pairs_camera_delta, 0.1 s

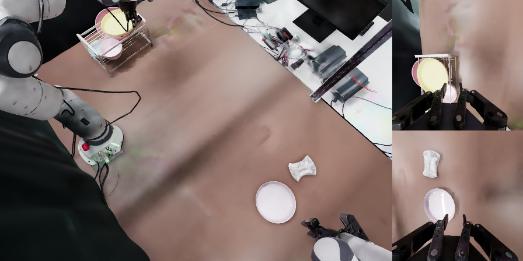R 442 389 845, -15 12 98, 52 85 -3, 42. L -297 -501 982, -16 15 98, 68 74 -1, 38. Camera 1053, 0 -32 -95

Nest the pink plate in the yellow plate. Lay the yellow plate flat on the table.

R: position x=-16 y=+5 z=+32 rotation rx=+1.6 ry=-0.2 rz=+0.6 grip=-4 | L: position x=-25 y=-5 z=+23 rotation rx=+1.5 ry=-0.9 rz=+0.8 grip=-1
